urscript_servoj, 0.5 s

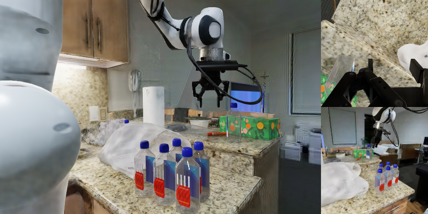R joints -8 3 5 -107 7 122 -35, 629 -8 178, 20 10 -97, -48 88 -1, 61. Camera -57 -275 209, 80 60 -5, 60 -80 -2
servoj([-0.1433, 0.0597, 0.0918, -1.8642, 0.1307, 2.1208, -0.6052])
rq_move(72)

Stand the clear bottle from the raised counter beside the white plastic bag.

servoj([-0.1457, 0.2324, 0.0681, -1.5882, 0.1222, 2.0678, -0.4573])
rq_move(69)
